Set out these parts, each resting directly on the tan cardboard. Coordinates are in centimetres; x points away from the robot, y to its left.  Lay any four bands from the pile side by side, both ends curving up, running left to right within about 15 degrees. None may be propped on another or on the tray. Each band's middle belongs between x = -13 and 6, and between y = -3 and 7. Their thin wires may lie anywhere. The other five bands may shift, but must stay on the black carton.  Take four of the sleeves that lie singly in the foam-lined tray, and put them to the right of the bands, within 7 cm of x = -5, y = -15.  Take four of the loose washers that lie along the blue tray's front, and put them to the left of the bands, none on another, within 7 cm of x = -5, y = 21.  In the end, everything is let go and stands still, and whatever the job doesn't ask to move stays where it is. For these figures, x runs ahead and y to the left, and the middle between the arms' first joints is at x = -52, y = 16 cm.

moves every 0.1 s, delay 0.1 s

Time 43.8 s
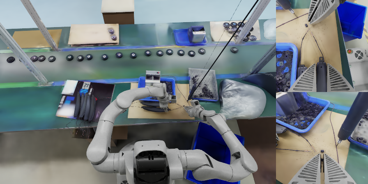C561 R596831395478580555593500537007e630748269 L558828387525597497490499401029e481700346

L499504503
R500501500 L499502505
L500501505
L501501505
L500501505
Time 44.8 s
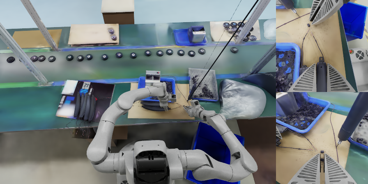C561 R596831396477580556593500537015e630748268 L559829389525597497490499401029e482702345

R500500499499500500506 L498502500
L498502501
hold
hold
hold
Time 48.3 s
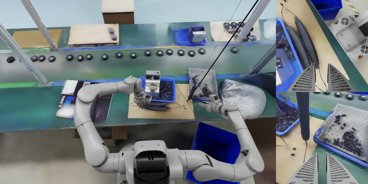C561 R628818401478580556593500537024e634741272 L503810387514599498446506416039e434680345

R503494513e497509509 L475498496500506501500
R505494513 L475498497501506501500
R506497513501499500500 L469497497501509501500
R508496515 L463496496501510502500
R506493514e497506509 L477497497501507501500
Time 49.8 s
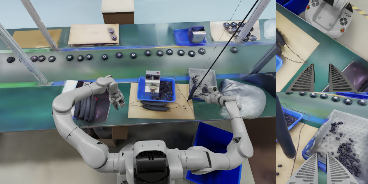C561 R629819420476579557593501538024e629747291 L459808383505600498417503444043e410676330

R498496524 L465496499501510501500
R499493519 L477497498500506501500
R499495518 L476498498500506501500
R499500518 L469498498500508501500
R498498522 L463498497500509501500
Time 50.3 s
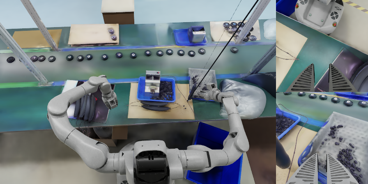C561 R627820428476579557593501538024e626748299 L443806383502600499410501456043e406675326

R499495517 L477498498500506500500
R498496517 L477499497500506501500e497496495
R498500518 L470499497500508501500e496497494
R497499521 L465497499500510501500
R498496517 L477498498500506500500
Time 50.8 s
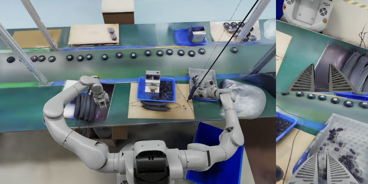C561 R626821435476579557593501537024e622749307 L428806382499600499405499469043e403675323

R498496517502500500505 L477500497500505501500
R498499519501500500505 L470500497500508501500
R496500521 L464500496499509501500
R497496517 L477500496499505500500
R497498514 L478502496499505501500
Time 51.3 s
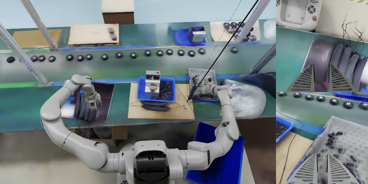C561 R625821442476579557593501537029e618749314 L414805382496600500402497479043e400676320

R497504512 L471502497499508501500
R495505512 L467502495499508501500
R496502509 L477503494498505500500
R497502508 L482503494498504500500
R498503507 L483503496499505501500
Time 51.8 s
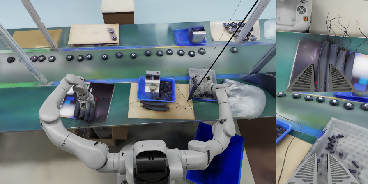C561 R624824446476578557593501537029e614749319 L400805381494600500401494491043e399678319

R497502507 L484503495499504500500
R498502506 L488503495499503500500
R498501505 L490503495
R499501504 L493502496499502500500
R499501504 L494502496
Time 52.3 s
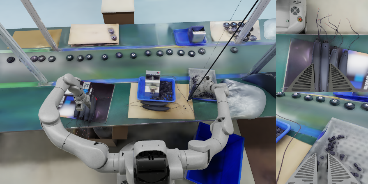C561 R623825448476578558593501537029e612749321 L393806381492600500400492496043e398678318

R499501503 L495502496499502499500e504494502
R498500503 L495502496e505492503
R499500503 L497496504501502500500
R499500503 L497497504
R499500503 L498500500
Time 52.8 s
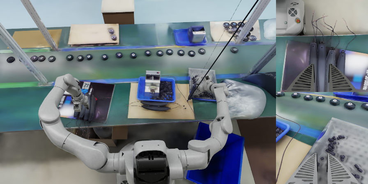C561 R623826449476578558593501537029e611749322 L390806380492600500400492499043e399677319

R499500502 L500500498
L501501497e503496502
L501501497e503496502
L502498502
L502499501
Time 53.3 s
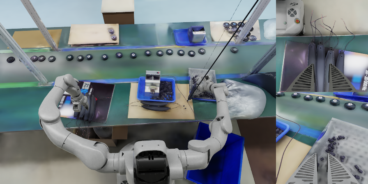C561 R623826449476578558593501537029e611749323 L389806380493600500400493499043e400676319

L501501498
L501501498
L501501498
hold
hold
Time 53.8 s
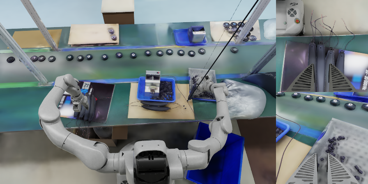C561 R623826449476578558593501537029e611749323 L389806379492600500400492499043e400676320

hold
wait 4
R500502500501500500489 L499512490493500500500
R500504500501500500489 L498523480486499501500
R501505500500500500495 L495519481488500502500
R501504501 L496518482489500502492
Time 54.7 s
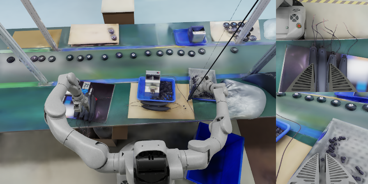C561 R622826449476578558593500538017e611749322 L390811376494599490400494499043e405679327

R500503501 L496518482489499501492e532515529
R500503500 L496518482489499501500e535517529
R501503500 L496510493493501502500
R501503500 L497510494496501502500
R500503500 L496511492
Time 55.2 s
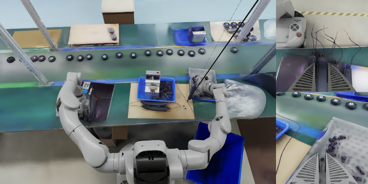C561 R622828450476578558593500538017e610749323 L390818369493597475400493499035e418686339

R500503500 L497510494
R501503500 L498508496e510499505
R501503500 L498507497e513498506
R501503500 L501502506
R501503500 L501503503
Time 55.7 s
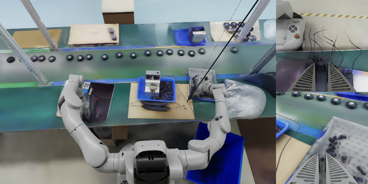C561 R622829450476578558593500538017e609750324 L389822367493596474400492499035e420688341

R501502500 L499504499
R500502500 L499504498
R500502500 L499504498
R501502500 L498504498e505500502
R501502500 L498503498e505500502
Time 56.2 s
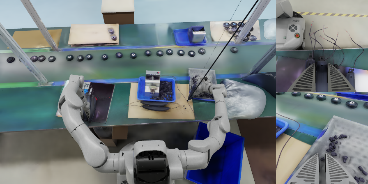C561 R622830450476578558593500538017e609750324 L388824366493596474400492499035e421688341

L501501502
R500501500500500500488 L501500501501500499487
R501501500500500500488 L499500500500500500487
R501500500500500500495 L498500500500500500492
R500500500500500500495 L497500499500500501493
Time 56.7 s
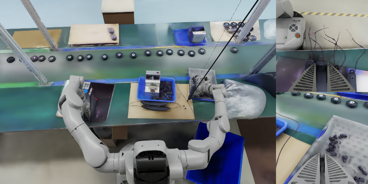C561 R622830450476578558593500538010e609750324 L389824367494597475400493499030e421688341

R500500500500500500495 L498500498500500501493
hold
hold
hold
hold
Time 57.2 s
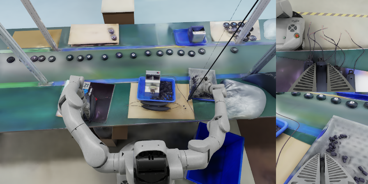C561 R622830450476578558593500538010e609750324 L389824367493596474400492499030e421687341

R500497499 L500496500
R500493499 L500491500
R503486491 L504477501500498500490
R506479485 L507465500
R509482477 L520473501501493500490
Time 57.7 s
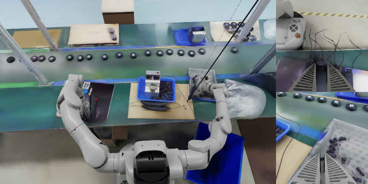C561 R622825449475577559592500539010e612749321 L390818367493597475400492498030e421684340

R508486474 L532488502502489500490
R507490474 L532495503503489500504
R507496471 L532497506503489501500
R506499468 L534498506503489501490
R506503465 L536498506503489501490e492489492
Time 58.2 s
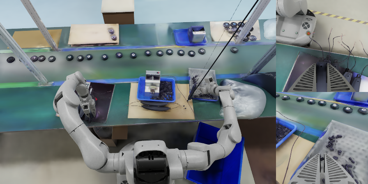C561 R625817439475577559592500538010e621748309 L406814368499597477403493478030e422676338

R504506475 L523498504502493500490e484495490
R504507475 L522500501501491499504
R503501472 L530502501501489500500
R504503465 L536501503502488500490e490493492
R502508474 L523499503502493500490e484499490
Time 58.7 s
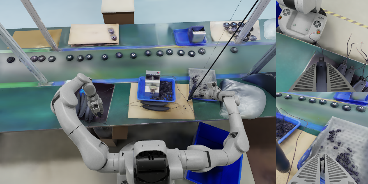C561 R628815427476577560593500538010e628747296 L421814370502598480408494461030e420672336

R502508474e502502480 L523501500501491499490
R502500474e502502475 L530502501501488499504
R500507465 L537501503501487500500e495498496
R498511472497500500490 L522500502501493501490e492501495
R497510475 L523503499500492499490
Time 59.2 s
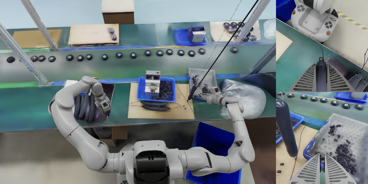C561 R630815416476577559592499538010e631747284 L436814373506598484416496445030e417671333

R497504474 L530503499500489499504
R497506469 L537502501501487499500
R496509476 L524501501501492500490
R494509478 L524501502501492500490e501502501
R493504479 L532502503500489499504e502503503
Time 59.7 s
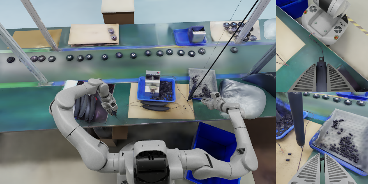C561 R629815405476577559592500538010e631747274 L451814374510599487428498431030e417670333

R491506475 L536505499499487499500
R494507481 L522504498499492500490
R489508485 L524504499500493499490
R484506487 L532504501500490498504
R479506485 L538505500500488499500
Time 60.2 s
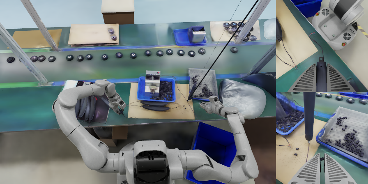C561 R623817397476577559592499538010e629749266 L466816376516598489443500418030e420671335

R486504489 L524504499499492500490
R484505490 L523505499499492499490e504507505
R479505490 L531505501499489498504e505509506
R474507488 L536507499499488498500
R482505491 L523506497499493500490
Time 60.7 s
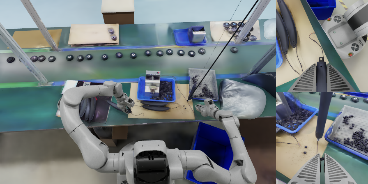C561 R614818392477577559592499538010e627752261 L482817378520598493459501409030e424673338

R481508491 L523506497499492500490
R476510491 L532506500499489498504
R473511491 L534507499498489498500
R481507493 L523507498498493499490
R485507496 L518506500499494500490e504512505
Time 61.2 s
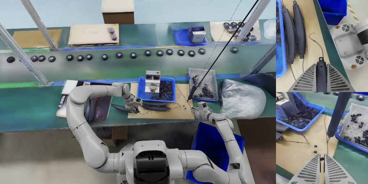C561 R605822389477578559592499538010e624755258 L495819379523597494473501404030e429676342

R486508497 L519504500499493499504e503512505
R487507498 L516506498499493499500
R489506498 L513505499499495499490
R491505498 L512503500499496499490
R492504499 L510503500499497500504
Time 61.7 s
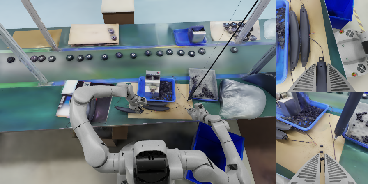C561 R599825388476578558592499538010e622758257 L503821380526597496484500401030e432680344

R494503499 L509502500500498500500
R495502499 L508501500500498499490
R495503498 L507501499
R495503498 L507502498499498500490
R495503498 L507502499499498500504
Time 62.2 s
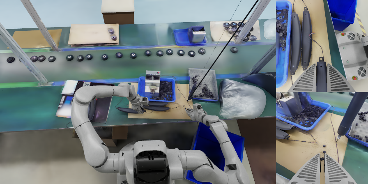C561 R597826388476578558592500538010e621759257 L507821380526596497487500401030e433681345

R496502499 L505501500
R498501499 L503500500500499500490
hold
L502500499500500499504
L502500498
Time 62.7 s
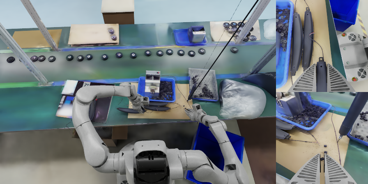C561 R596827388476578559592500538010e620759257 L507821381526597497489500401030e434681345

L502500498499500499490
hold
L501500500500500500504
hold
L501500500500500500490
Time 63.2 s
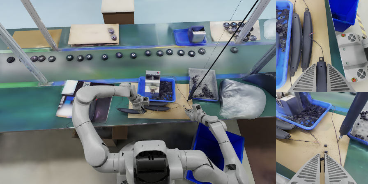C561 R596827387476578558593500538010e620759257 L508821380527596497489500401030e434682345

hold
hold
L500500500500500500504
hold
R500501501 L515500498500500500490
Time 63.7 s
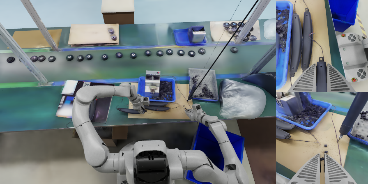C561 R596827387476578558593500538010e620759257 L508821380527596497488500401030e436682346

R499502501 L529501496
R499503501 L530503495500501501504
R500503502 L529504494
R500503503 L533503494500501500490
R500501503 L530503494e519512504
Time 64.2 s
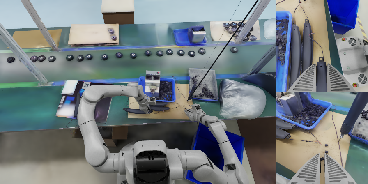C561 R596828387476578558593500538010e620759257 L522821379527596496488500401030e443684348

R500501504 L529503495500501501504e520513504
R500502504 L531505495
R501501504 L529505494500501501490
R501500504 L530504493
R501501504 L533503494500500501504
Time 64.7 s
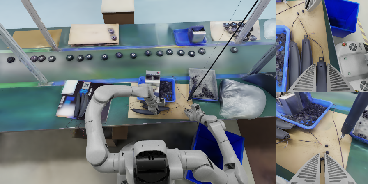C561 R595829388476578558593501538010e620760258 L539822377527596496487500401030e456689350

R501501503 L530502494
R502501503 L529502494500501500490e524511498
R502501503 L528502495e522512497
R502501503 L524504495500501501504
R502500503 L518503496
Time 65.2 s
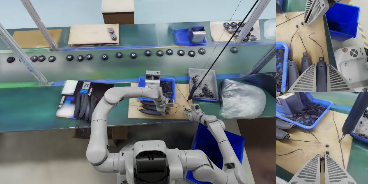C561 R595830389476578558593501538010e620760258 L553822376527596496486500401030e467693349

R502500504 L510507500500501501490
R502501504 L503511503
R502501503 L500509503500500500504
R502500503 L500507502
R502500503 L500507504501500500490
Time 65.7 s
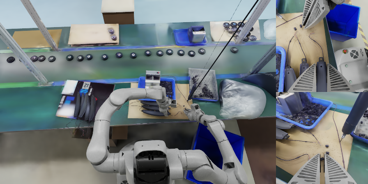C561 R594830389476578558593501538010e620760259 L557825376527596495486499401030e472695348

R502501503 L499507504
R501501502 L500506504501501500504
L500506505
L500505503500500500490
R500501501 L500504502
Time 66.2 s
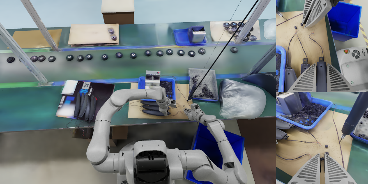C561 R595831390476578558593500538010e620760259 L558828378527596496486500401030e473697348

L499503502500500500504
R500500501 L499503502
L499502503500501500490
R500501501500500500514 L499502502
L500501502501500501504
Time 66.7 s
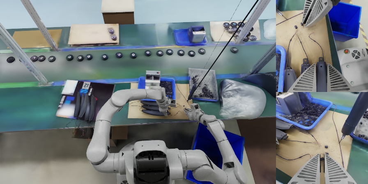C561 R595831390476578558593500538011e620761259 L558829378527596495486499401030e474698348

R500500500500500500511 L499501501501500501514
L498501501501500501505e497504501
L498501501e496504501
L497503498
L498501500
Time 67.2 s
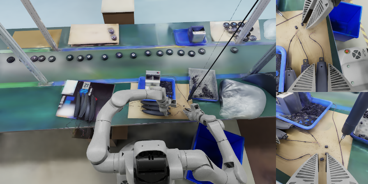C561 R595831390476578558593500538022e620761259 L558829378526596496486500401034e474699348

hold
hold
hold
hold
hold
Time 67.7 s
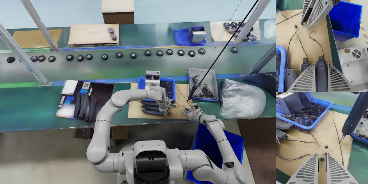C561 R595831390476578558593500538022e620760259 L557829378526596496486500401034e473699348

R502495498 L499496500
R505490496 L498492501
R507490494 L493479502
R506491494499501501500 L490467502
R507491494 L488462504
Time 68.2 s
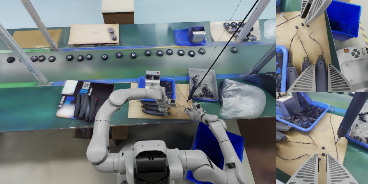C561 R598826390477577559593499537022e621759259 L555822378526596496485500401034e469695349

R511488495498502501500 L478472505501504500500
R514486495498503501500 L468481504502507501500
R514486497 L467486504503507501500
R515492500499504501500 L468489504503508501500e468490502
R519497502498506501500 L465494504503509501500e467493501
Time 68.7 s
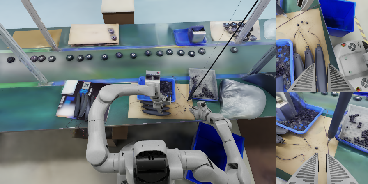C561 R606820390480578559595499533022e622757259 L541813379523597497475503403034e458685349

R522496506499507501500e504497507 L464497502502509500500
R515496505500505501500e506495504 L475497501502507500500
R516497505500504500500 L476495502502507500500
R519497507500505500500 L469496501502509501500
R522495509500506500500 L464496503503509501500
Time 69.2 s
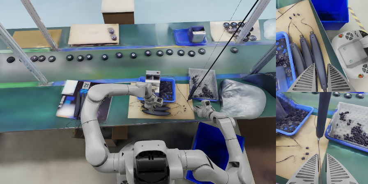C561 R616819393486578560597499523022e624757262 L525813378521598497461505408034e445682348

R514496506500505501500 L477495503502506500500
R514496506500505501500 L476495501502507501505
R518497508500506501500e506494508 L469496501502509501505
R521496510500506500500e508492509 L464495501502510501500e470496492
R515496507500504500500 L476495502502506500500e477499494
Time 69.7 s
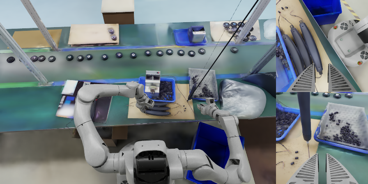C561 R624817396491579561599500515022e624757266 L511812378518598498450507414038e436678345

R511498509500504500500 L476497500501506500500
R512499513500505501500 L469497501502509501500
R513499515500505501500e505495514 L464495502502510501500
R509498511500503501500e507492509 L476495501502507501500
R510498513501503500500 L476496501502506501500
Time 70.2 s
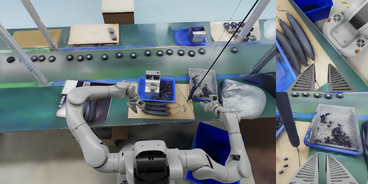C561 R632817402497579562600499506022e625755272 L495811378516599499438509422038e424676340

R510499517501504500500 L469497501502509501500e476501489
R511498520501505501500 L464496502501510501500e472503486
R507496516501503501500e504495512 L476497500500506500500
R506497516501503501505e505494512 L475498499501506501505
R509499519501504500505 L467497502502509502505
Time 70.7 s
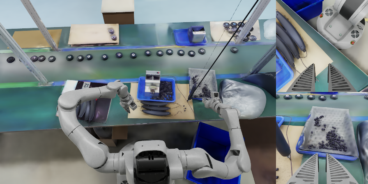C561 R636817409501578562600499500024e626755278 L480810378513599499427509432040e415676334

R510498523501505500500 L463496501502510501500
R506496519502503501500 L475496502501506500500
R505496520502503501500 L475495502501506501500
R505500522501504501500 L468496502502509502500
R508498527502504500500e499498523 L463496502502510502500
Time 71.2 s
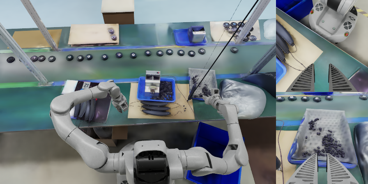C561 R640818418505578563600499493026e625755286 L465810378510599500418508444042e408675328

R505496520502503501500e501496515 L474497502501506501500
R506495520502503501500 L474497502501506501500
R506499523501504500500 L467497502501508501500
R508498527502504500500 L462496502501510501500
R506495521502503501500 L474497502501506501500
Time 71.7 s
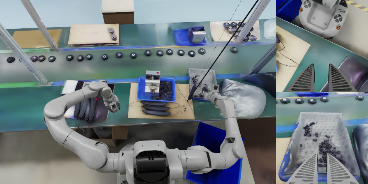C561 R643820427509577563599499488026e623755294 L451809378508600501411507455042e403676323

R505496520502503501500 L475498501501506501505
R505499523501504500500 L468498502501508502505
R507499527502504500500 L462498502501509502500
R505496521502503501500 L474498501500506501500
R504497520502503501500 L474498500500506501500
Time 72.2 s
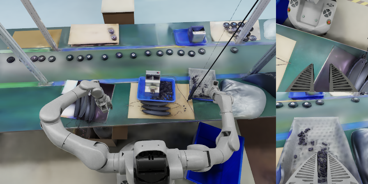C561 R646820437513576564598499481026e618755305 L435808378505600501405505468046e399677318

R505500522502503500500 L468499501501508501500e491507491
R505500526502503501500 L462499501501509501500e490508490
R503498519 L474501498500506500500
R502498518502502501500 L474501498499506501500
R504503518 L469501500500507502500
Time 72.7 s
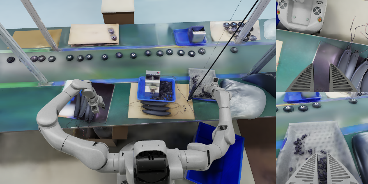C561 R649821446516575564597500477026e614754313 L420808378503600502402503481046e396679315

R502505519501502501500 L465501499500508502500
R502500516 L475501498500506501500
R500501513 L479501498499504500500
R500503510 L480501499499504500500
R500503509 L481501498499504501500
